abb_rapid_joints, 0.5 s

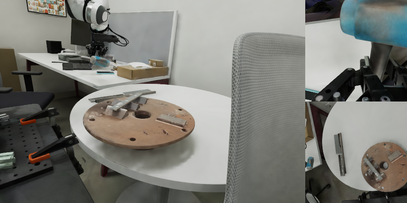R joints 24 44 28 -88 -12 136 -44, 494 559 152, -3 23 -97, -100 -8 1, 27. Camera 150 -499 298, 57 75 -34, 81 -58 9
MoveAbsJ [23.6,44.1,27.6,-87.9,-11.6,136.4,-43.6], vmax, fine, tool0;
g_MoveTo 26.8;

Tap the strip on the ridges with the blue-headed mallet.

MoveAbsJ [39.8,64.5,17.4,-65.1,-23.4,146.9,-40.3], vmax, fine, tool0;
g_MoveTo 0.0;
